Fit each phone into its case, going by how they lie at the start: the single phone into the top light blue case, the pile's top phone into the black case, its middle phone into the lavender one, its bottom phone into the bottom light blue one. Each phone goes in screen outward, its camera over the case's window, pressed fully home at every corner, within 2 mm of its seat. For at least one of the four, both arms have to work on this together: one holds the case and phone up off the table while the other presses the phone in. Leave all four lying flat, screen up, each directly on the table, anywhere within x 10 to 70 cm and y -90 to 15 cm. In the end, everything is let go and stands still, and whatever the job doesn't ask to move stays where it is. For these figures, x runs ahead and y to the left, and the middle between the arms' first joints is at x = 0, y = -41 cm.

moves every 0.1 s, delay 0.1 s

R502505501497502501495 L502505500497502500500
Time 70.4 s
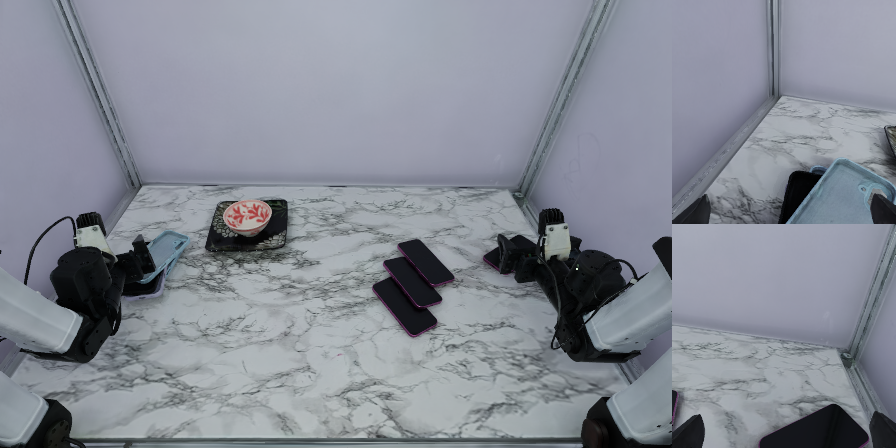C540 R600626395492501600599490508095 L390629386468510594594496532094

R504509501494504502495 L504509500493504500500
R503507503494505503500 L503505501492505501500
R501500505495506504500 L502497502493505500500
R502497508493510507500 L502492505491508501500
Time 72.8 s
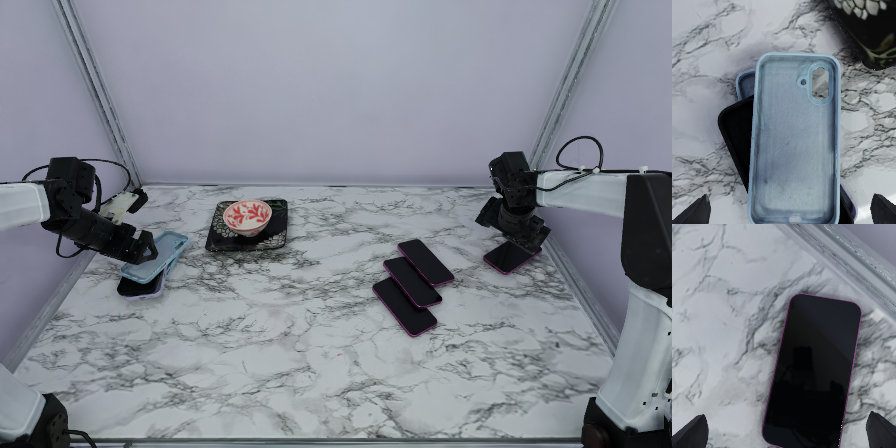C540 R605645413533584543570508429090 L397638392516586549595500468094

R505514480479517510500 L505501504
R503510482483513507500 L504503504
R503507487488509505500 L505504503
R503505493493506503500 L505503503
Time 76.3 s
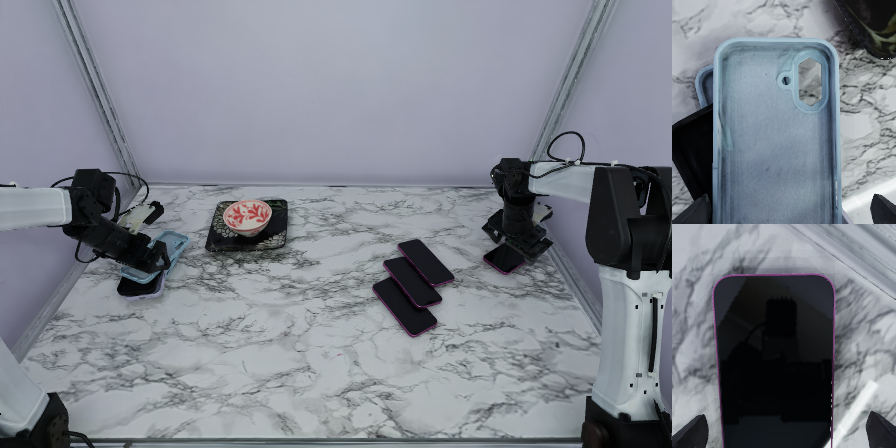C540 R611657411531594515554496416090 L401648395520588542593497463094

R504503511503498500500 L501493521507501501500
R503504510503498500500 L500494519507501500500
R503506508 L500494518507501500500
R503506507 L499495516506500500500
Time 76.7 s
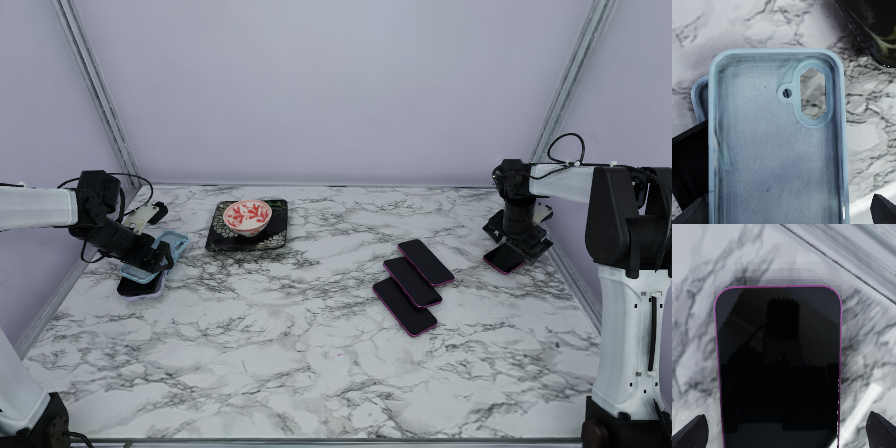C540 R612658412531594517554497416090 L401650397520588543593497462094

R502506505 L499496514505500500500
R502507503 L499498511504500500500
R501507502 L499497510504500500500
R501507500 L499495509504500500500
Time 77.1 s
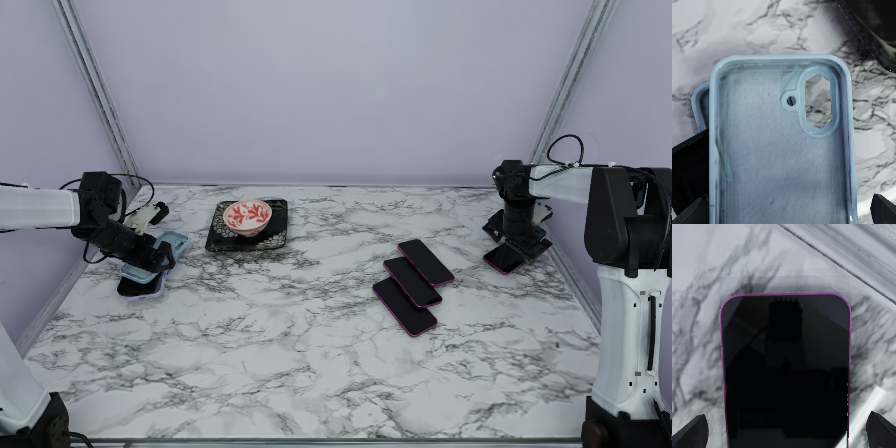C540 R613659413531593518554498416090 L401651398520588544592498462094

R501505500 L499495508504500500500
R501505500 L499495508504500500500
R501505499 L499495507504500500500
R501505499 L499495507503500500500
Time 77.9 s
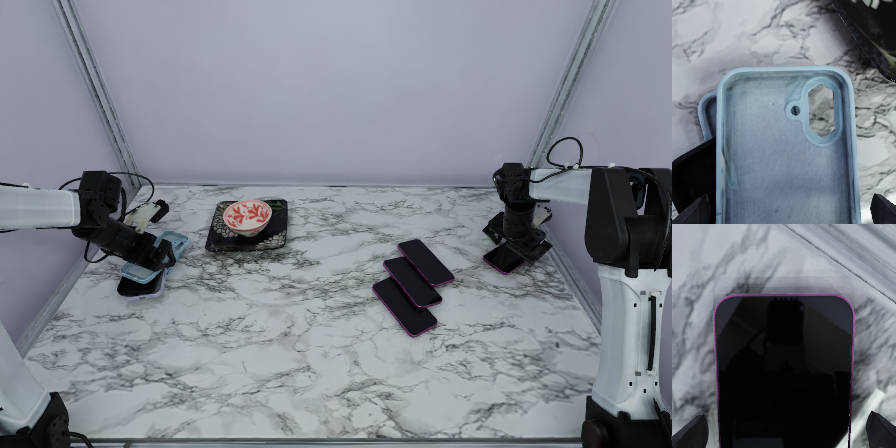C540 R613661413531593519555498417090 L401650399520586546592499462094

L499498502
R499501499 L499498502
L499498502
L499498502
L499498502
L499498502
hold
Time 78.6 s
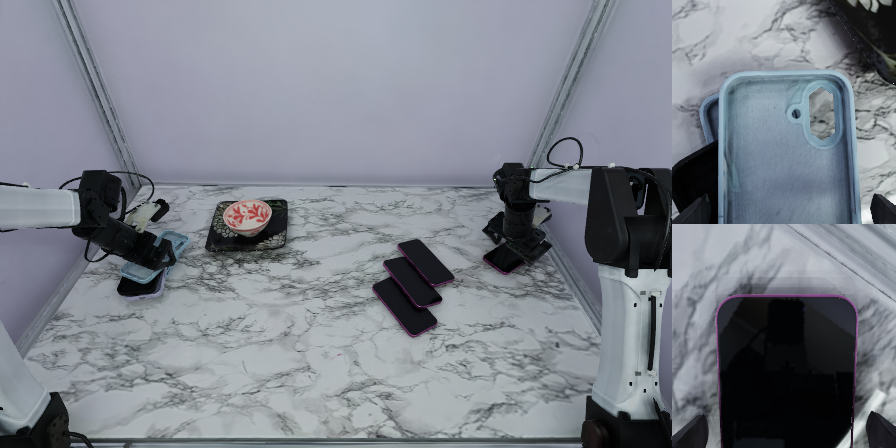C540 R613661414531593519555499417090 L401650400520586547592499462094

hold
hold
hold
R499500500499500500470 L500500499500500500470
R499500500499500500471 L500500499500500500470
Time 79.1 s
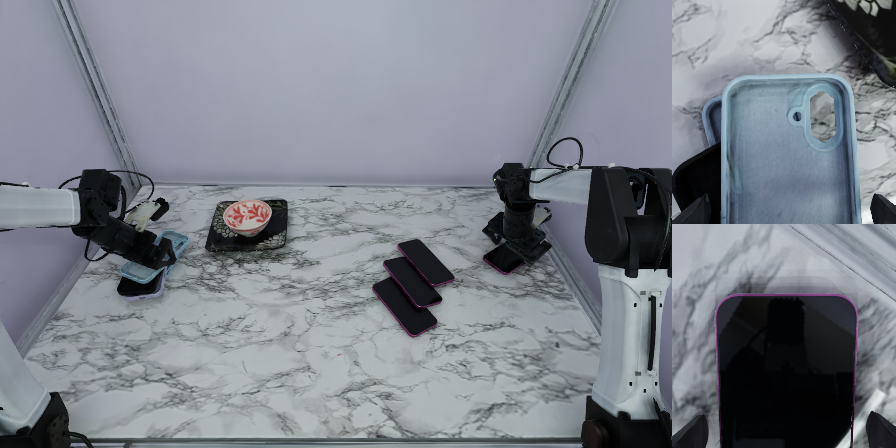C540 R613661413531593519555499417085 L401649400520586547592499462089

R500500500499500500481 L500500499500500500482
R500499500499500500490 L500500499500500500490
R500499500499500500490 L500500499500500500491
R500499500499500500490 L500500499500500500491
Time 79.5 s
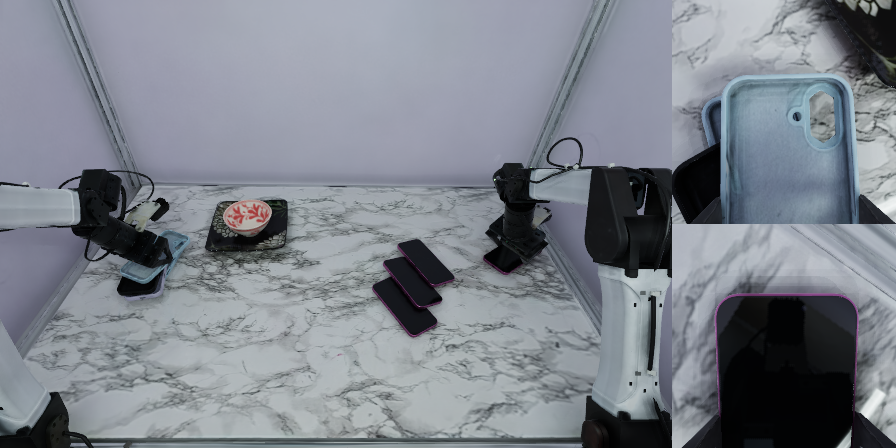C540 R613661413531593519555498417071 L401649400520586547592499462075

R500495501501500500490 L500496500501500500490
R499491502 L500492500502500501490
R499479504505500500490 L500480500506500501490
R498467506509500500490 L501467501510500501490
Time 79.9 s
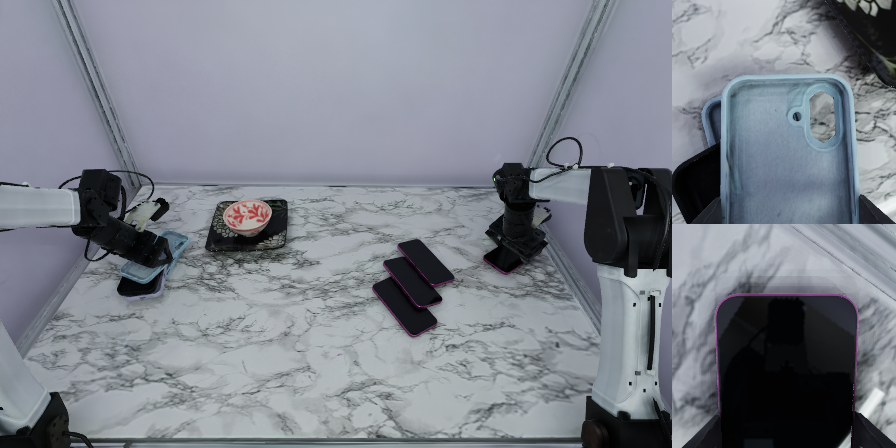C540 R613661413531593518555498417071 L401649400520586547592499462075

R486462504508495501490 L506459491509498501490
R474457500507489501490 L511457480507497501490
R464455496506485501490 L522470470503496500490
R454458493504480501490 L530486464498494500490
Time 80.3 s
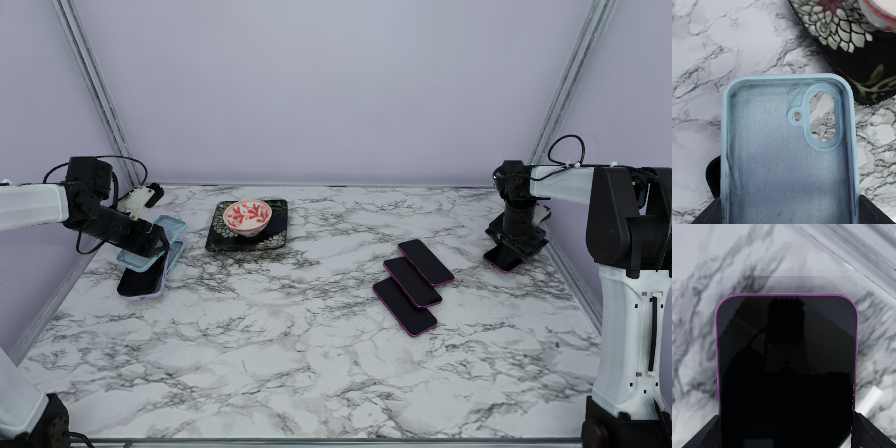C540 R611658412529594519558498419071 L403637400520581556592504461075

R451464491502479501490 L534501465495492500490
R453470488501479501490 L535507469494490500490
R456473485500480501490 L534509474495488500490
R458473483500481501490 L533509478496487501490
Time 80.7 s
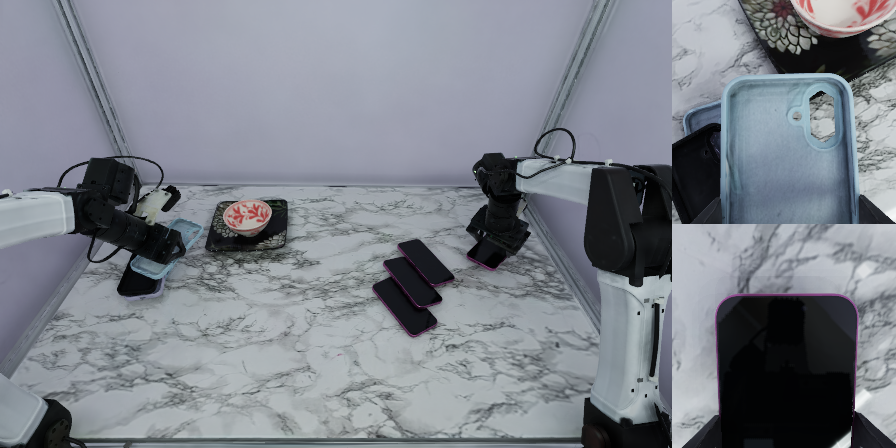C540 R596653409524595522573497432071 L417635391520581555592503461075

R458472482501482501490 L532508480498487501490
R457473480502483501490 L531508483499486501490
R459475478502484501490 L530507484499486501490
R460477478502485501490 L531506486500486500490
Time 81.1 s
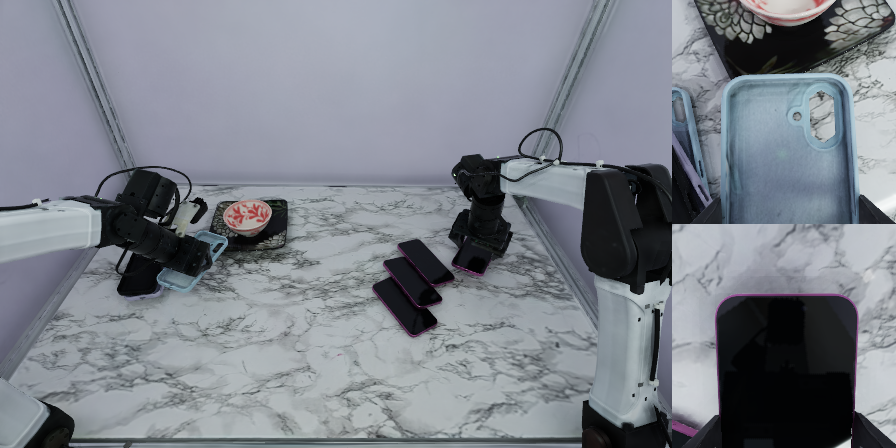C540 R584651403520596521584495445071 L431638385518584552594501465075

R462479478501483502490 L531507488501486501490
R463480477501480502490 L531509489500486501490
R463481475500478503490 L531510490500486501490
R462481474500477503490 L532506493501486501490
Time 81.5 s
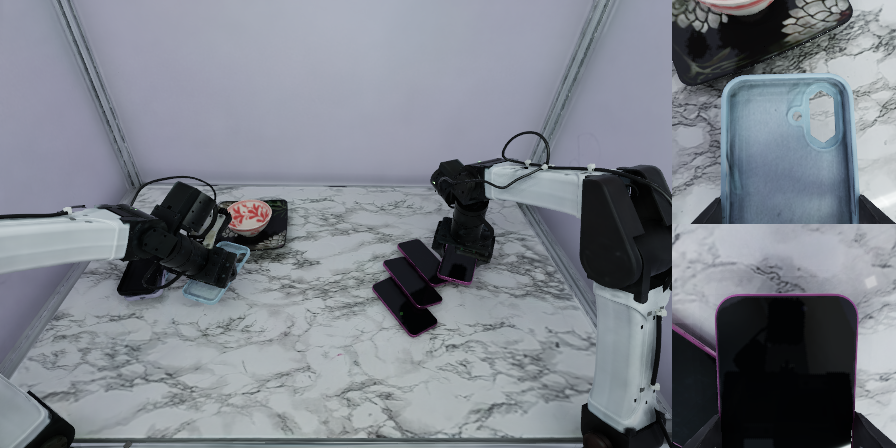C540 R573650396516597520592493460071 L444641380516585551595501470075

R463481476500479503490 L533502495503486501490
R465482476500480503490 L534502494503486501490
R470483478500483503490 L532504492502486501490
R475484480501485503490 L531505491501486502490
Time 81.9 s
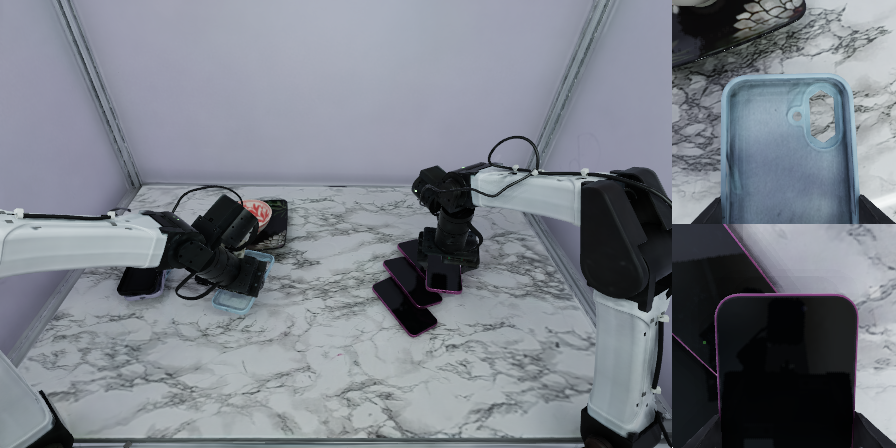C540 R562650389511598517598492480071 L458643377514585551597500475075

R479483484502487503490 L530505491501486502490
R482483486502489503490 L530504491502486502490
R485483489503491503490 L530505490502486503490
R486483490503493503490 L529505490502487503490
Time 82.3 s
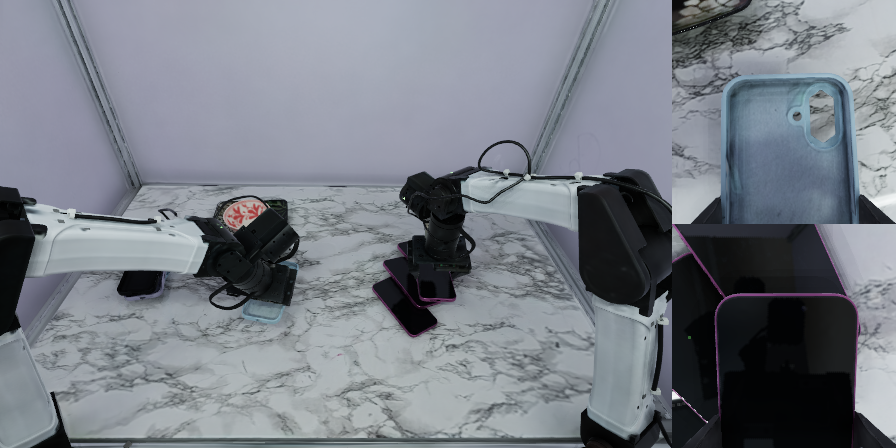C540 R556650384509598515599492492071 L471646373511585551598499480075

R488483491504494503490 L529505490502487503490
R489483492504494504490 L528506490502487503490
R490483493504494504490 L528505490502487504490
R490483494504495504490 L528506489502488504490
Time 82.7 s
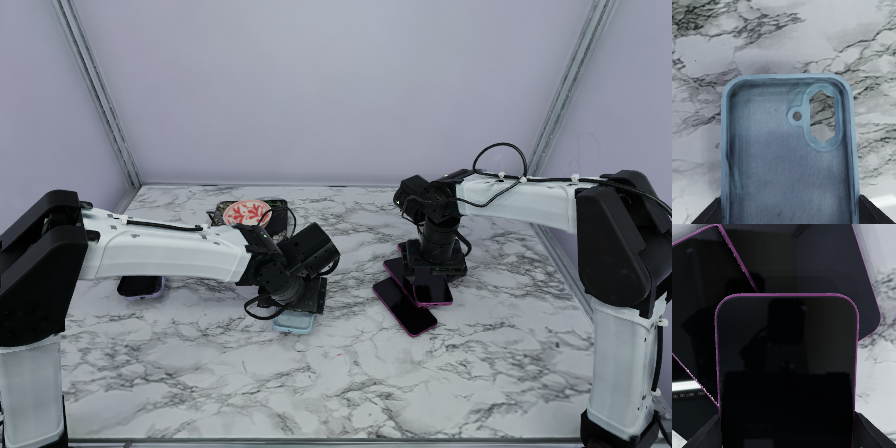C540 R554650381509599514600492496071 L485648369509586550599497486075

R490483494504495503490 L526505489502488505490
R489483494504495503490 L523506489502489505490
R490483494504495503490 L516505491502489505490
R492483496504496504490 L509505492503489506490
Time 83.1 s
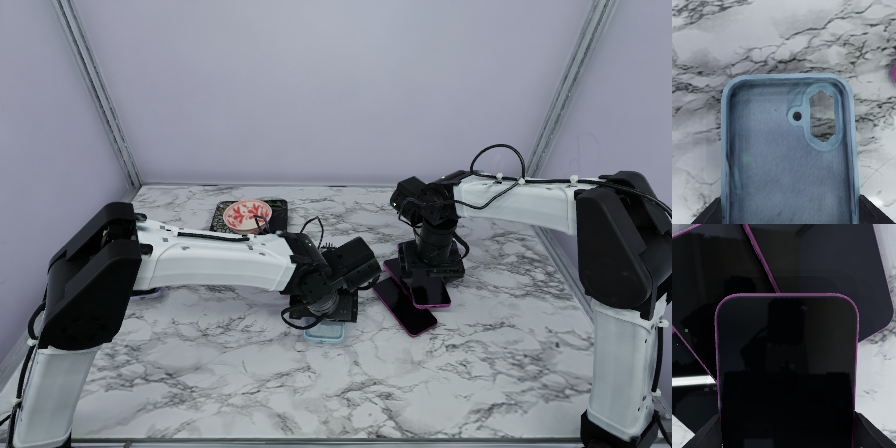C540 R552650380508599514600492499071 L499650365507587549600496492075

R493483497504497504490 L504504494503490506490
R495483498504498504490 L503504496503491506490
R495483499505498503490 L502505497504492506490
R495483499505498503490 L501505498504493505490
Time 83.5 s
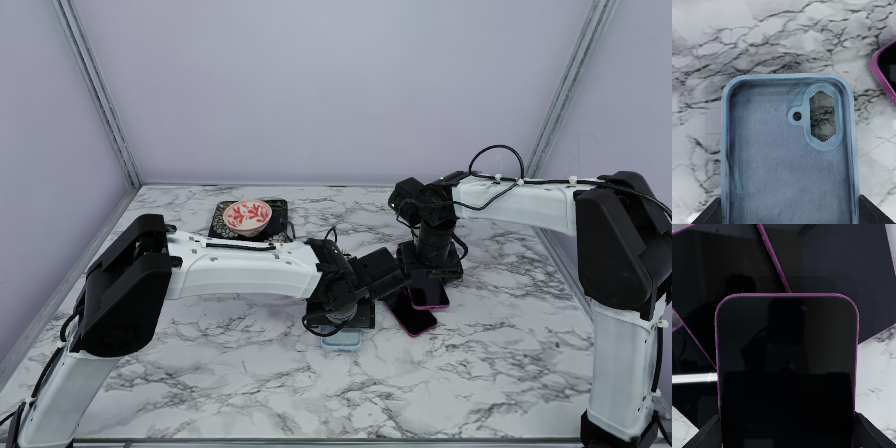C540 R551650380507599514600493501071 L505652363504587548600496497075

R496483499505498503490 L498506499505495505490
R497484499504498503490 L497506500505496505490
R498489500503499502490 L495505502505496505490
R499496500 L496504503505497505490
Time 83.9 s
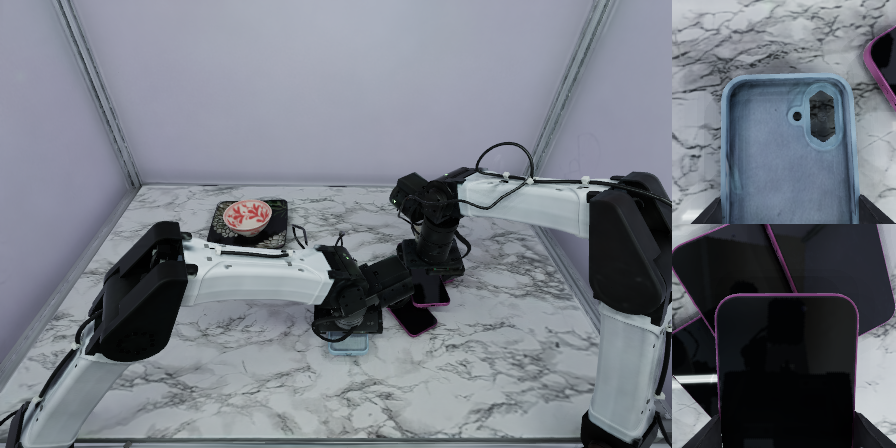C540 R550646379505598517600495502071 L508655362503588548600496499075

R500503500 L495505503505497504490
R500504500 L495504502505497504490
R500504500 L493505502505497504490
R500503501 L492506501505497505490
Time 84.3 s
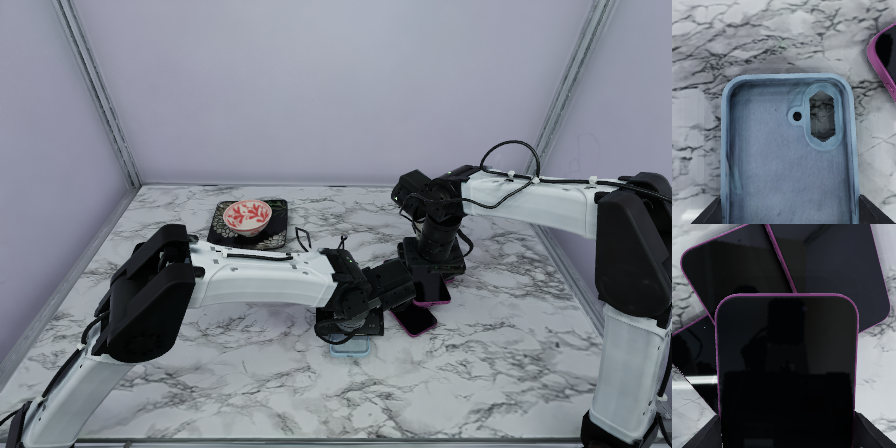C540 R550645379504598518600495502071 L508657362503588548600497500075

R500503501 L492505502505497505490
R499503501 L492504502505497505490
R499503501 L492503502505497504490
R499502501 L492502503505497504490
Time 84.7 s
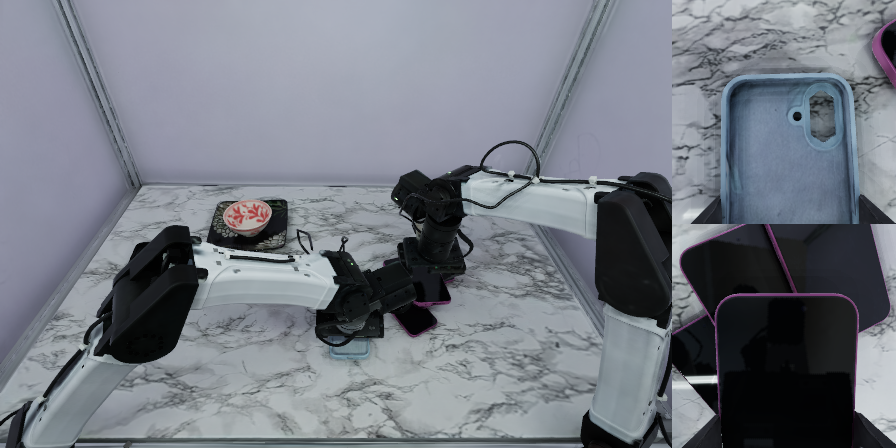C540 R550645379504598518600495502071 L508658362502588548600498500075

R499502501 L492502502505497504490
R499502501 L492502502505497504490
R499502501 L493502502505498504490
R499502501 L493503501503499504490
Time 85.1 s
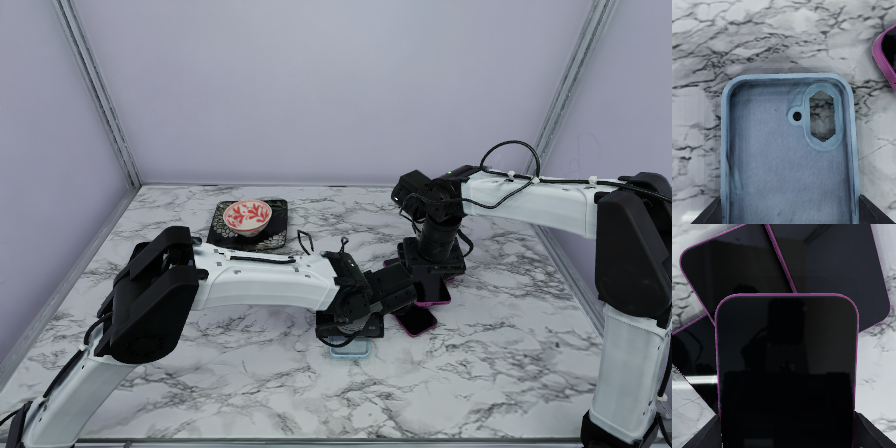C540 R550645379504598518600495502071 L508657362501587550600498501075

R499502501 L493503501502499503490
L494502501
L496501500
hold
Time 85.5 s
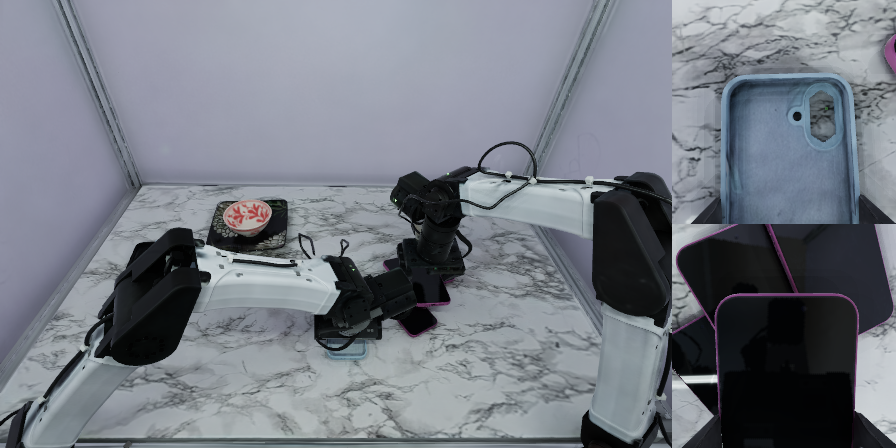C540 R550646379505598517600495502071 L507658362498585552600501502075

hold
L499499500500500501516
L500499500500500500516
L501495501500500499513
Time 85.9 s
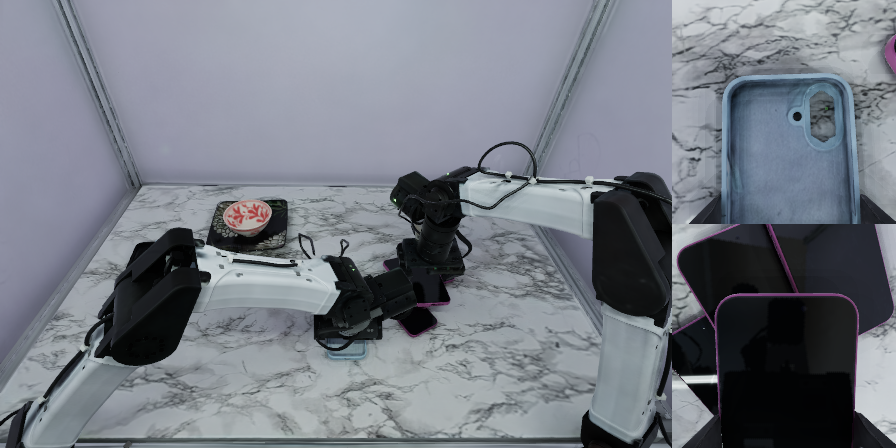C540 R550646379505598517600495502071 L507658362498585552600501502083

L502492500
L503481501501500496500
L505469501502500493500
L508458500504499487500
L510447499506498482500
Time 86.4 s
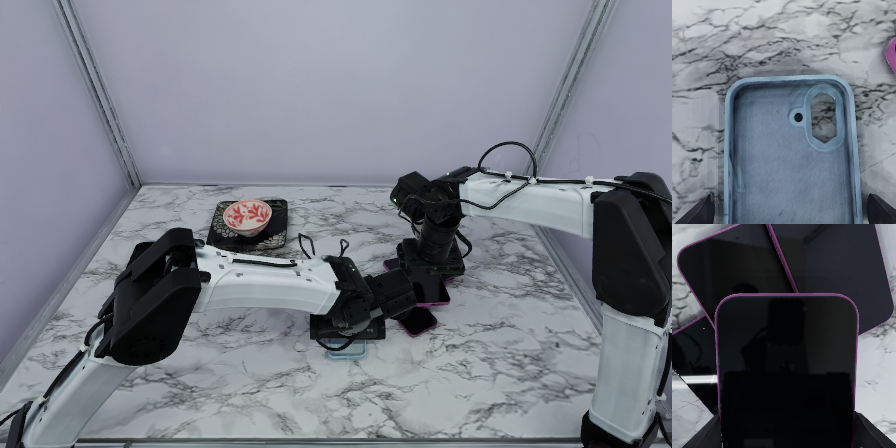C540 R550646379505598517600495502071 L506657362498585552600501502089

L511446496509495477500
L516451495511493472500
L520459487512491470472
L523464482512490469472
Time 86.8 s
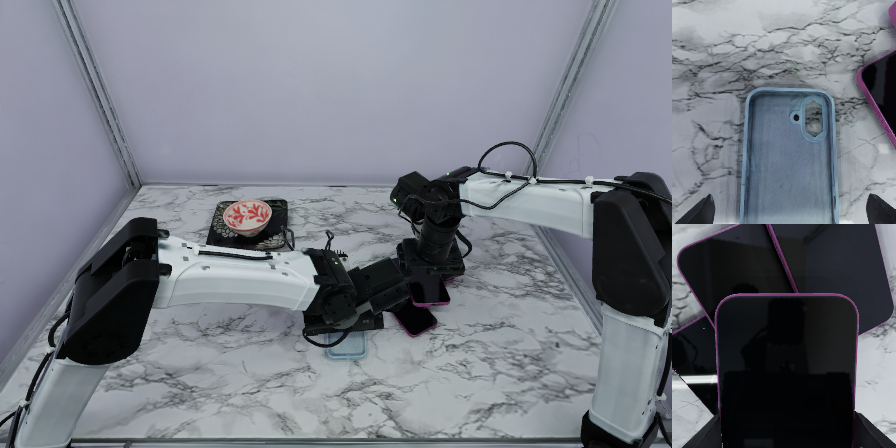C540 R550646379505598517600495502071 L506648360507581558599487507084

L524467485512490468483
L523467490512489466500
L520467496512488465500
L519466499513488464500
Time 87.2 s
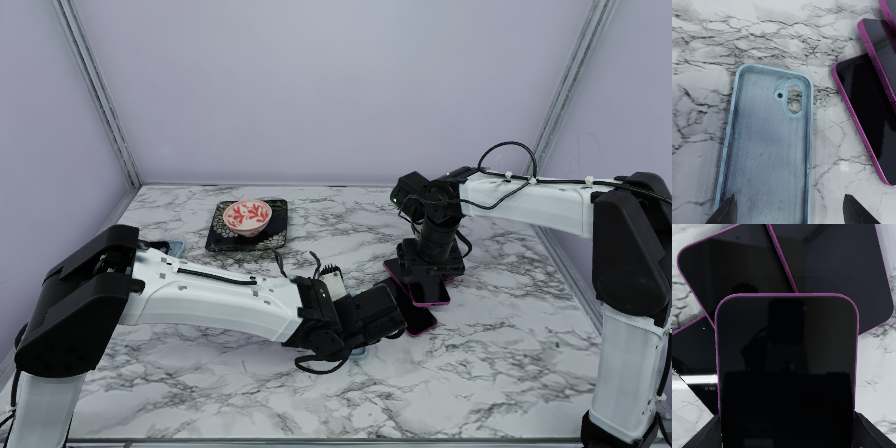C540 R550646379505598517600495502071 L508647353517573567594467512062

L520465497513488464500
L520464495513489464500
L521463494513489464500
L519462494513489464500
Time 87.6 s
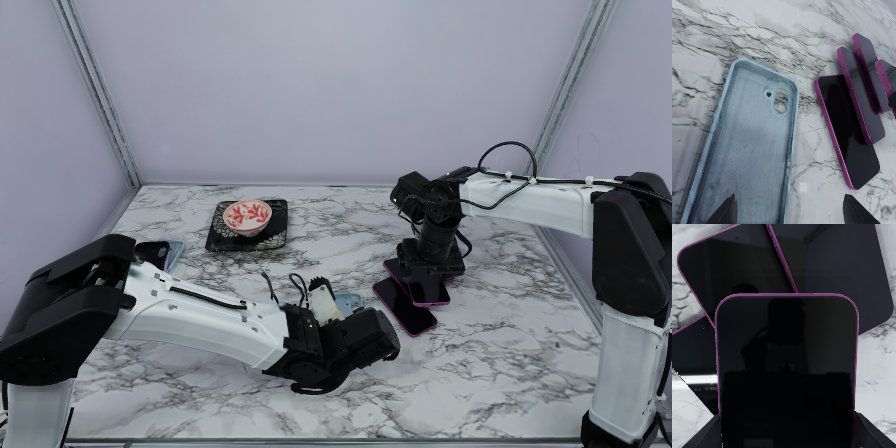C540 R550646379505598518600495502071 L510647351525560576582445516062

R497500498 L518462493513489464500
R493500496 L517462492512489464500
R483501491 L516464491512489464500
R475502486 L515467491512488465500
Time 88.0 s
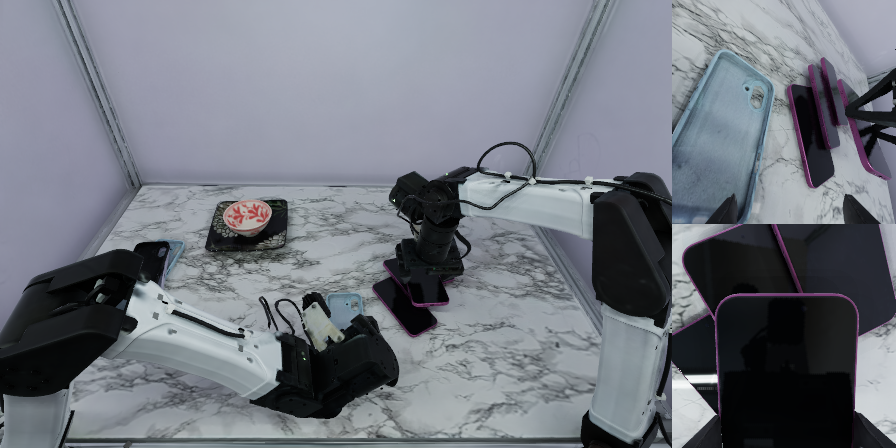C540 R549646378504598518600495503071 L513643348531543585564425515062

R469503482 L513473490511489467500
R467505479 L511480490510489469500
R468505479499503498490 L508483491509489472500
R470505479499504498490 L506482492509489473500
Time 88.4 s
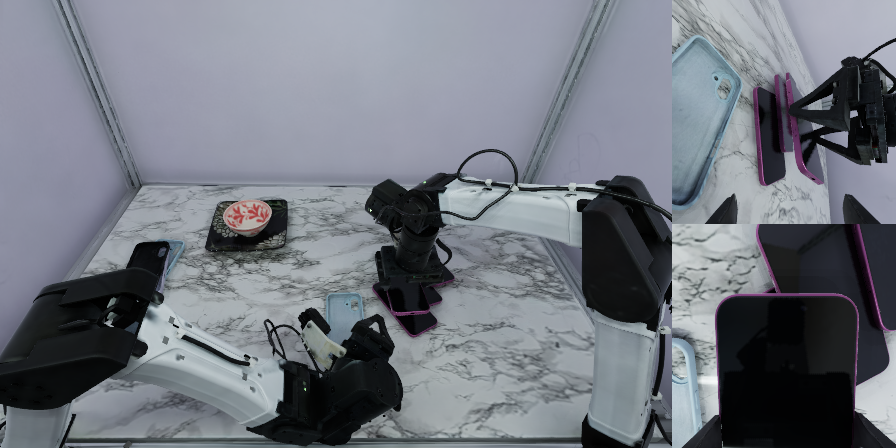C540 R537646373502598519600497506071 L517639344531524592540409511062

R471505479499505497490 L505480493508491475500
R473505479500505497490 L505480494507492477500
R475505480500505496490 L505483494506494480500
R478505481500505496490 L505486494506495484500
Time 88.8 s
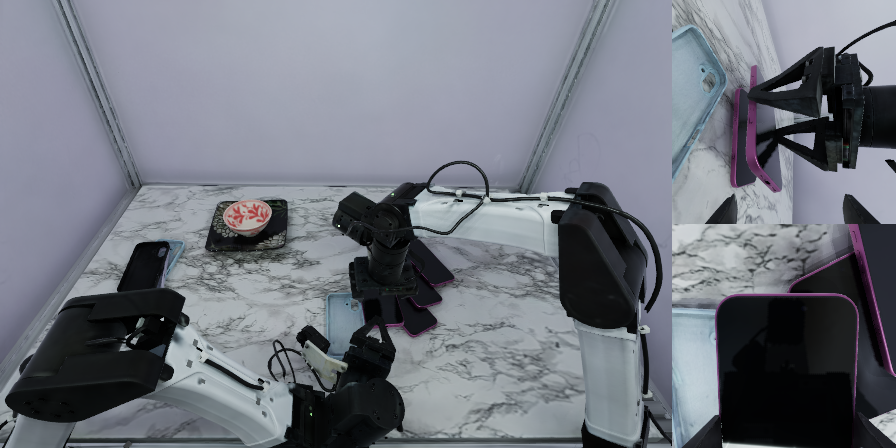C540 R524647366500598518600498507071 L518636342526511596520402506062

R483504484500505496490 L506488493505496486500
R488504487500506496490 L508488492505497486500
R493504489500505495490 L509488492504499488500
R494504491500505496490 L511488493503500490500
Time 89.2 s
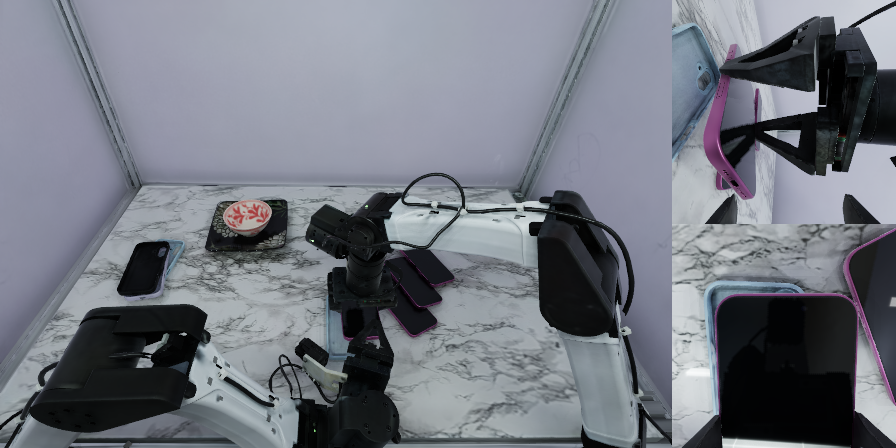C540 R515648361500598518600499505071 L518637340521503598509400501062

R496504493500504496490 L511488495502501493500
R498505494500503496490 L511489497501502495500
R499505495500503496490 L510490497500503497500
R500505496501502496490 L510492497500503498500
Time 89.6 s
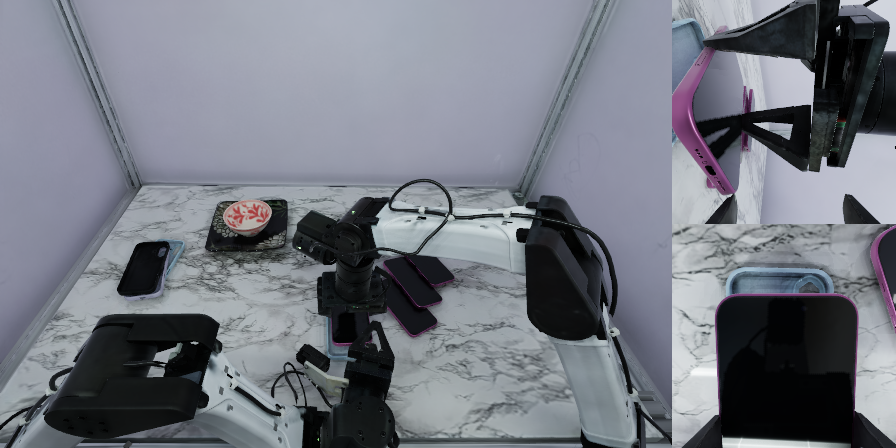C540 R511648358500598518600499504071 L518636339519500598504400500062

R501506496501502496490 L510493497500503499500
R502506497501502496490 L510493497500503498500
R502507498501502496490 L509494497500503499500
R502508499501502496490 L507497498500503500500
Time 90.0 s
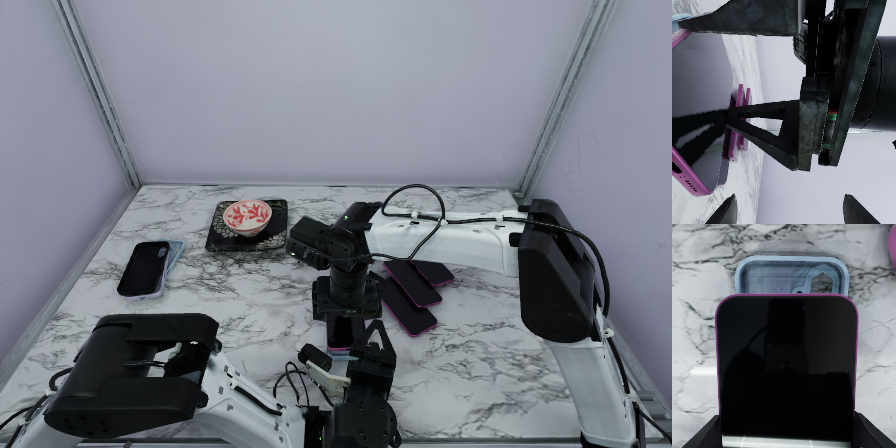C540 R509650357501598518600499504071 L519635339519500598502400500062

R504509500501502496490 L505499499500503501500
R506509500501501496490 L504500500
R507506501501501496490 L503500500
R507505501501501497490
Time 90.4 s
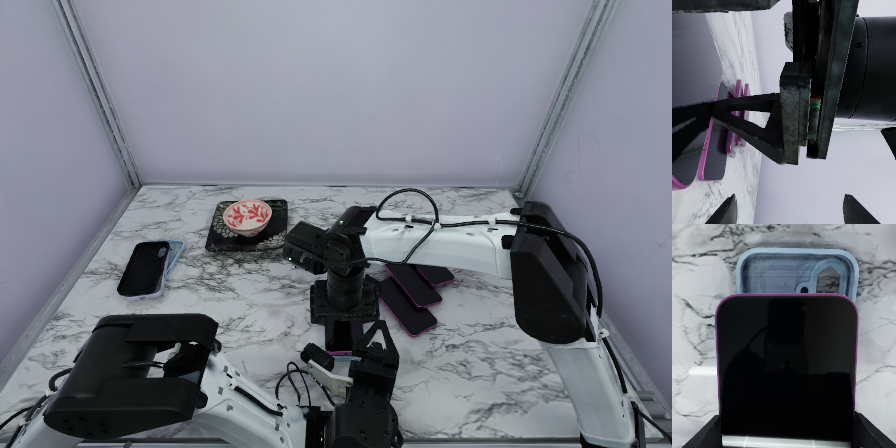C540 R508651356502598517600498504071 L520634339520500598502400500062

R507505501501501497490
R507505501501501497490
R507505500501501496490
R508505500501501496490
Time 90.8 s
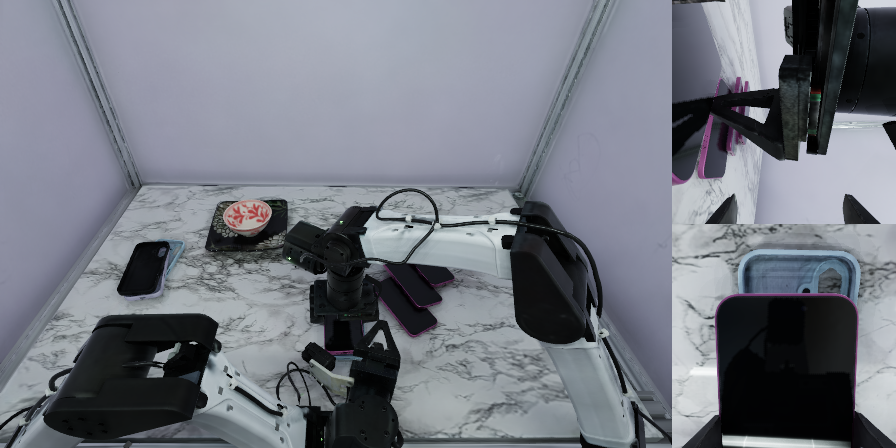C540 R508651356501598518600498504071 L521634339522500598502400500062

R508505500501501496490
R507505499500501497490
R506505498
R504503498
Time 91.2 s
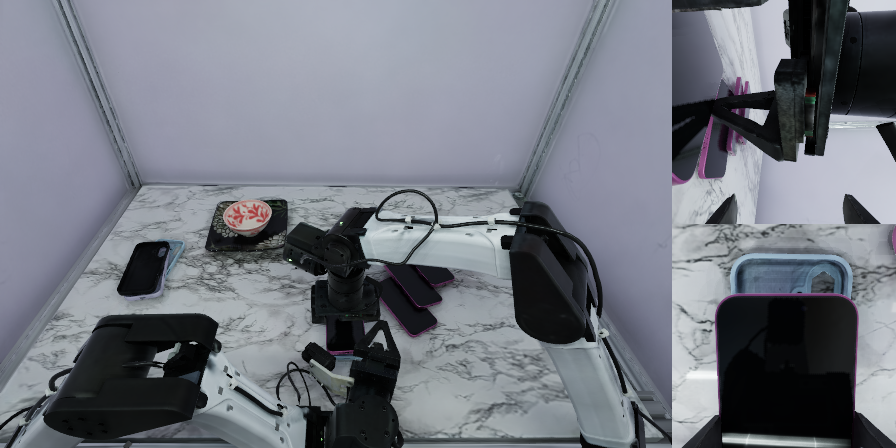C540 R509652357503598519600496503071 L521634339522500598502400500062

R502501499
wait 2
R500500501
R500501503
R500501505
R499500506
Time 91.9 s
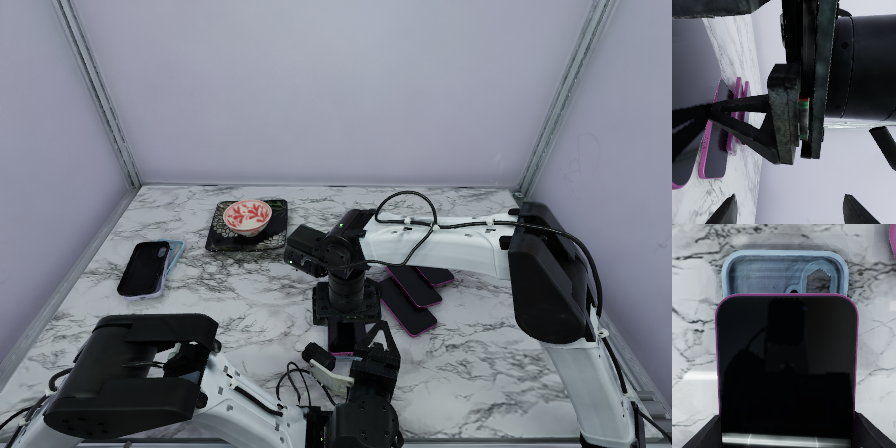C540 R510652357504598519600495503071 L521634339522500598502400500062

R498499508
R497497508
R496495510
R496493512
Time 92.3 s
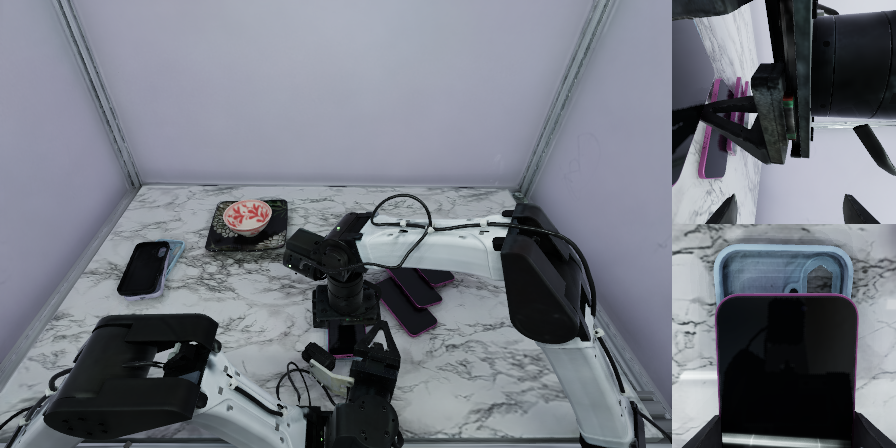C540 R510654357506598518600494503071 L521634339522500598502400500062

R497493511
R498493510
R499493508
R498493507
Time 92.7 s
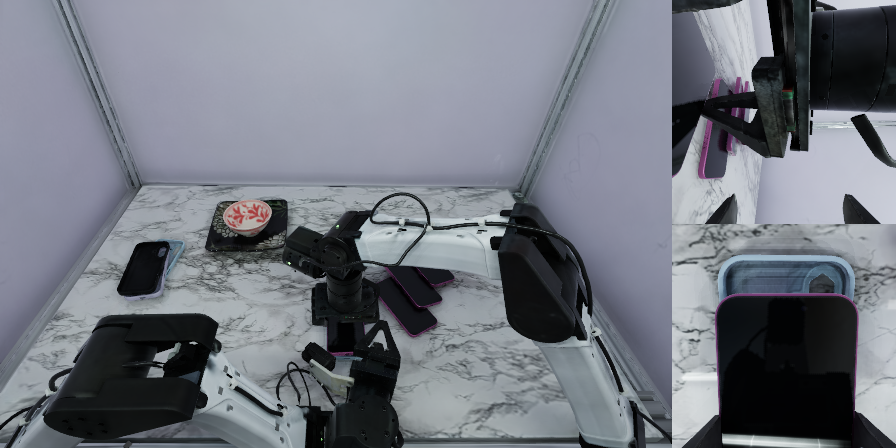C540 R510654358506598518600494502071 L521634339522500598502400500062

R498493507
R498493507
R498494506
R499497504
hold
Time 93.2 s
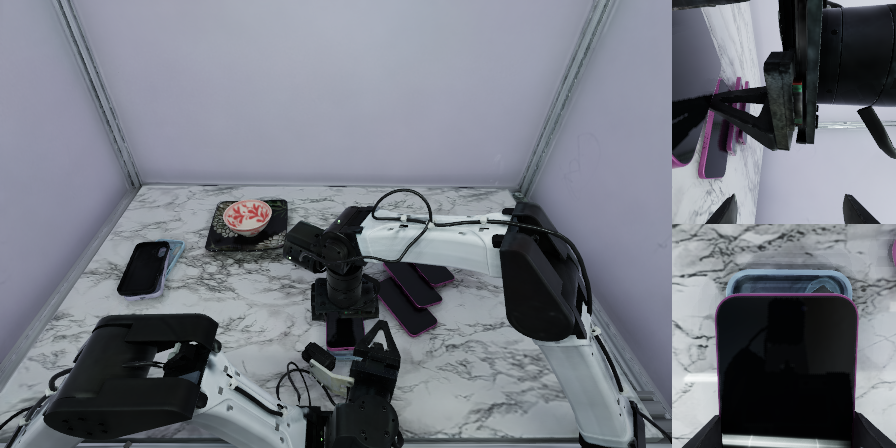C540 R509653360504598519600495503071 L521634339522500598502400500062

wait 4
R499502499
R500503499499500499490
R500505499
R501507499
